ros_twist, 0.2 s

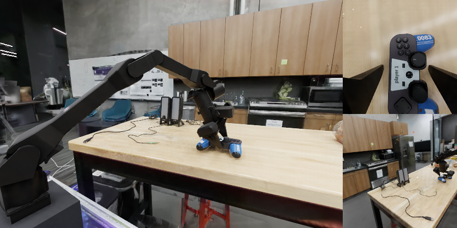R 495 -247 36, 12 -45 -89, -99 -6 -11, 82. Camera -75 -408 242, 82 55 -18, 56 -83 -1

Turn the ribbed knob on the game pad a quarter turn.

twist: {linear: {x: 0.000, y: -0.004, z: 0.023}, angular: {x: -0.03, y: 0.04, z: 0.08}}
gripper: {position: 0.082}
